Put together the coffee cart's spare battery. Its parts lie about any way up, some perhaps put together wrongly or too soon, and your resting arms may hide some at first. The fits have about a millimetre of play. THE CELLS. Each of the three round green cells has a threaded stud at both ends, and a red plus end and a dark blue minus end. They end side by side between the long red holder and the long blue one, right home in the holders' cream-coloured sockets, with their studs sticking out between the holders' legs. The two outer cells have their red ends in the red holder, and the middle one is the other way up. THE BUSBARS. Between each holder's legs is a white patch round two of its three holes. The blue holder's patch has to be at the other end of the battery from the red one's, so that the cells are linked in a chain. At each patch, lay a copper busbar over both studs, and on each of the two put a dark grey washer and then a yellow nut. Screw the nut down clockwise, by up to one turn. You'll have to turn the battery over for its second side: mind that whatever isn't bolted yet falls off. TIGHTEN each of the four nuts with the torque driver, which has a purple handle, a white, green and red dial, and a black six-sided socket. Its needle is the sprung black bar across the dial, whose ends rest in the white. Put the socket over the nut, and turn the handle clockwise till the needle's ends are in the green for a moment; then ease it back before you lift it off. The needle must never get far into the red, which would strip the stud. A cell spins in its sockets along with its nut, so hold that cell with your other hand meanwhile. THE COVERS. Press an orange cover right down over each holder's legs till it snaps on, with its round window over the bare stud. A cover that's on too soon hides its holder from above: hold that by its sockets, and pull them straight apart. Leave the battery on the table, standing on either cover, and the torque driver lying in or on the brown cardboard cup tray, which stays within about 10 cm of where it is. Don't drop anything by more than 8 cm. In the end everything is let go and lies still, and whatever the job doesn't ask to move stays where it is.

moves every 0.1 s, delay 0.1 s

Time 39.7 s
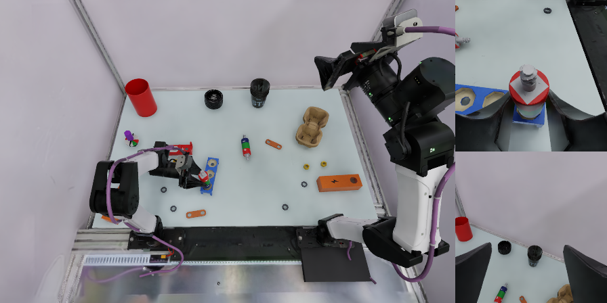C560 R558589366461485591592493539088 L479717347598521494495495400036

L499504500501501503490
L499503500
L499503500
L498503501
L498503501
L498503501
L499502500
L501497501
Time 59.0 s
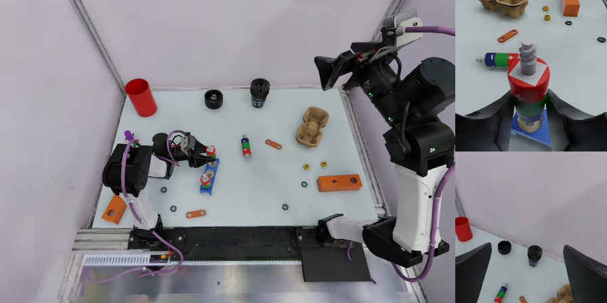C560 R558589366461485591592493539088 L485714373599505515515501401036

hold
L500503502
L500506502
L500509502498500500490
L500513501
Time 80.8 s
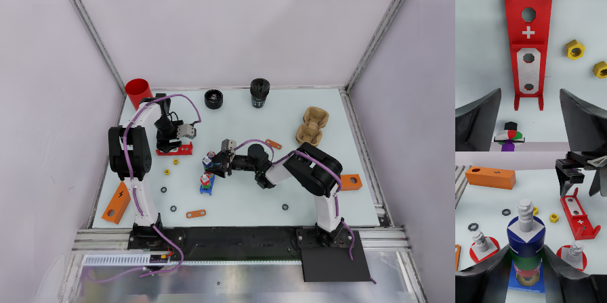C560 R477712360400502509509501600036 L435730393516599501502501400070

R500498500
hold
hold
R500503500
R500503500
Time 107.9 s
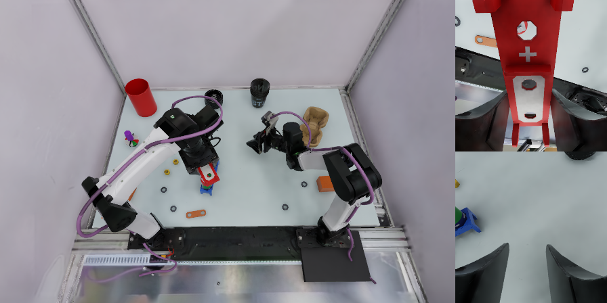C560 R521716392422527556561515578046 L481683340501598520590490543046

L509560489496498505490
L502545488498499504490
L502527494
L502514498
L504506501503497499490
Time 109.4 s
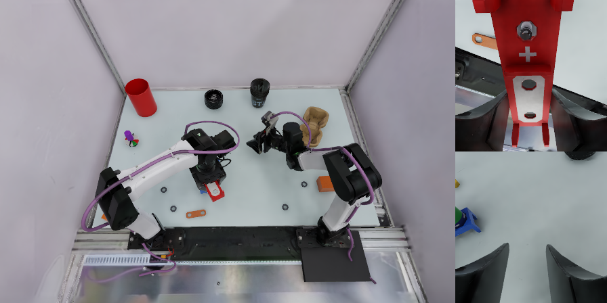C560 R521716392422527556561515578046 L483703336492599513589501546046

hold
L496500504500507500490
L492500508501514500490
L489500511501518500490
L487499514501520500490
L487499516501521500490
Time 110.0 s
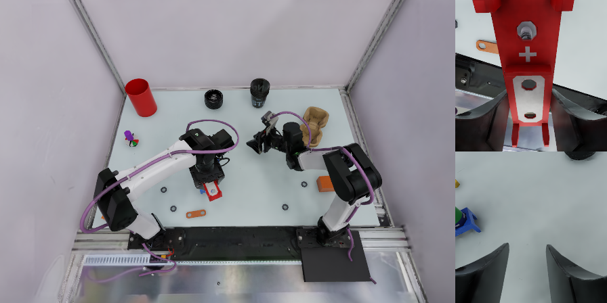C560 R521716392422527556561515578046 L481703337493599515593501537046

L488500515500521500490
L492501511500517500490
L493501509500514500490
L494500508499512499490
L496500507499509499490
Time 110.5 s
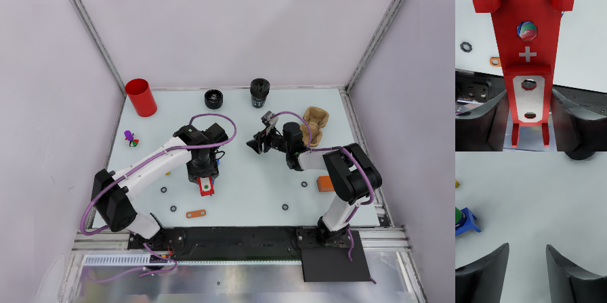C560 R521716392422527556561515578046 L477703341495598517598502520046

L498499505499506498490
L501499502499505498490
L502500502499504497490
L503501503499503497490
L503504502499502497490
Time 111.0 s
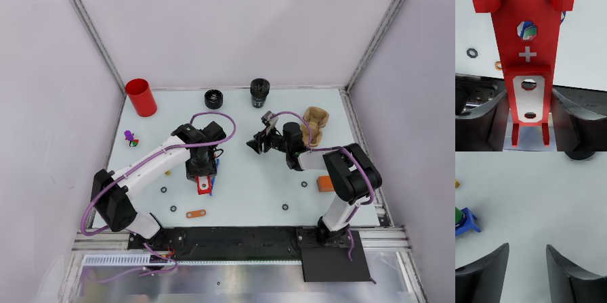C560 R521716392422527556561515578046 L476703342495598517599502515046

L502507501
L501509500
L501507500
L502504501
L503501502
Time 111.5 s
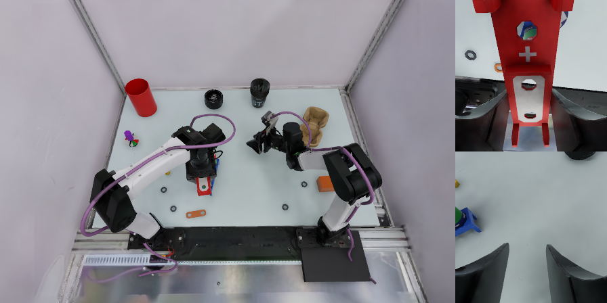C560 R521716392422527556561515578046 L476706342496599517599502514046

L502500502
L502500501
hold
hold
L501503501
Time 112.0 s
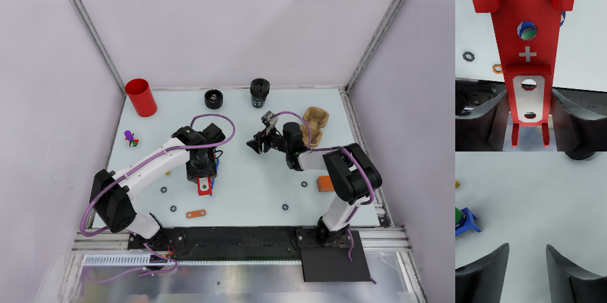C560 R521716392422527556561515578046 L476706343497599517599501514046

L501506501
L501507501
L501507501
L501508500
L500509500
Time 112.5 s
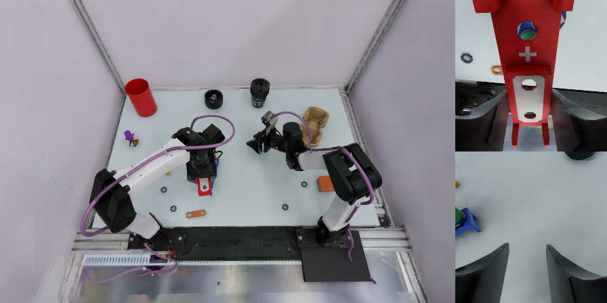C560 R521716392422527556561515578046 L476708343498599517599500514046

L499508499
L498507498
L498505498
L498505498498500502490
L498505498498500502490
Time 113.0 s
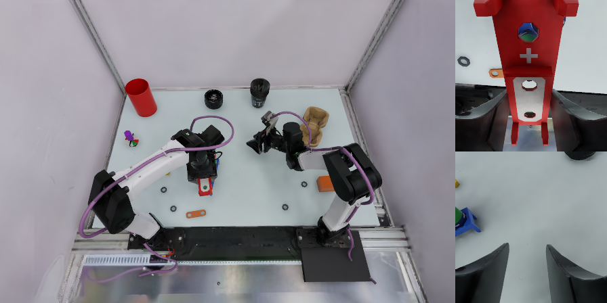C560 R521716392422527556561515578046 L477709343500598518599498514046

L498505498498500502490
L498505498498500502490
L498505498498500502490
L498505498498500502490
L498504498
L499504498
L499502499
L499502499
L499502498
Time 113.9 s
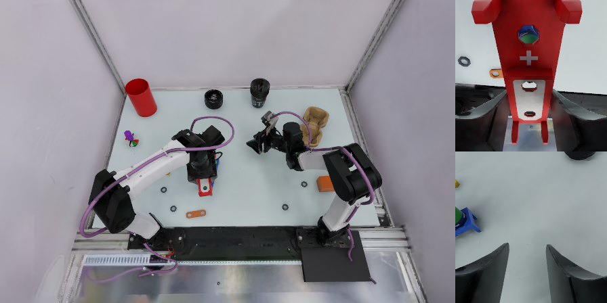C560 R521716392422527556561515578046 L477710343499598518599499514046

L499501498
hold
L499501499
L499502499
L499503498
L499503498
L499503498
L499503499
L499502499
L499502499
L499502499
L499502499
L500502499
L500504499
L500506500
L500508499
L500509499
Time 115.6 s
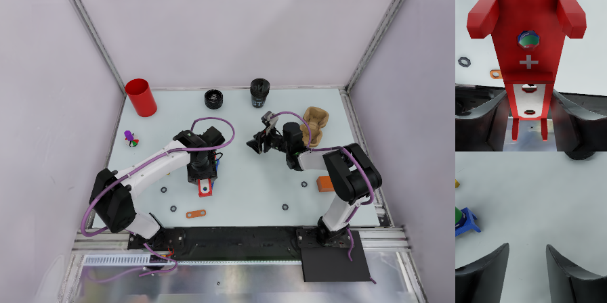C560 R521716392422527556561515578046 L476711343498599517599500514046

L500507499
L500504499
L500502499
hold
L500502499
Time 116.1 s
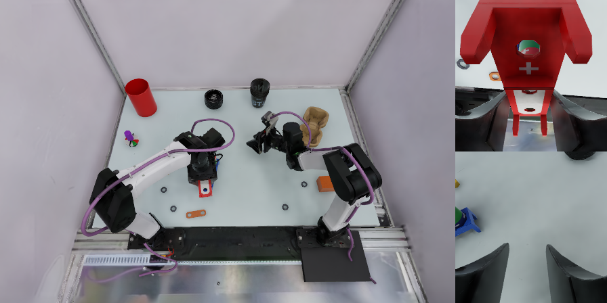C560 R521716392422527556561515578046 L476713343498599517599500514046

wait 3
L500502499
L501503500
L501507500
L501509500
L501510500
L499513498
L498516498
L497519497
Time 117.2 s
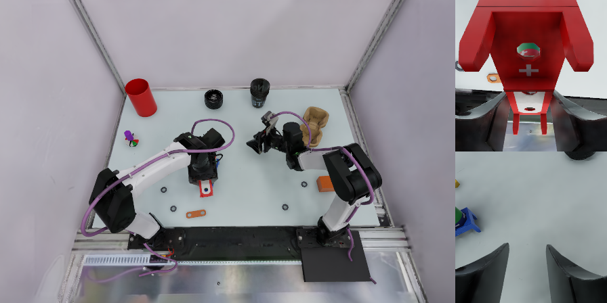C560 R521716392422527556561515578046 L477713343499598518599498514046

L497518497498500503490
L497516497497500503490
L498515498497500503490
L498515498497500503490
L497515497497500503490
L497515497497500503490
L497516497497500503490
L497515497497500503490
L496515497497500503490
L496515497498500503490
L495515496497500503490
L494515495498500503490
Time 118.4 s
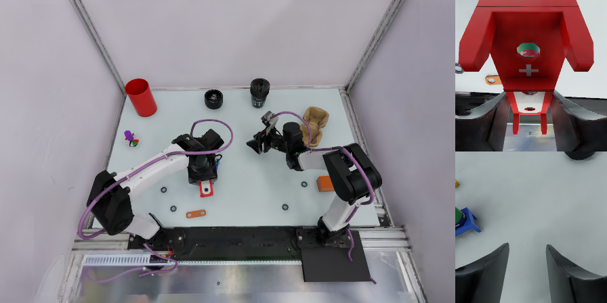C560 R521716392422527556561515578046 L477713343502598520599496513046

L494515496497500503490
L494515496497500504490
L495515496497500504490
L494515495496500504490
L494515495496500504490
L495515495496500504490
L495515495496500504490
L494515495496499504490
L493515495496499504490
L491516495496499504490
L491516495497500504490
L492516495497500505490
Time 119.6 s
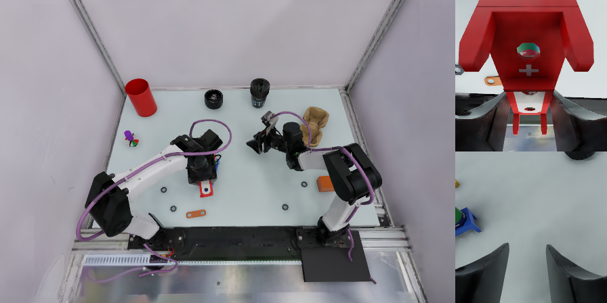C560 R521716392422527556561515578046 L477713344503598521599494513046

L492516495497500505490
L492515495496499506490
L492516495496500506490
L492516495496500506490
L491517494496500506490
L491516495496499506490
L491516493496499506490
L491516492496499506490
L491517492496499506490
L491517493496499506490
L491517493496500506490
L491516492496500506490
L491516492496499506490
L491517493496499506490
L491516493496499506490
L491516492496500506490
L491517492496499506490
L491518492496499506490
L491517492495499506490
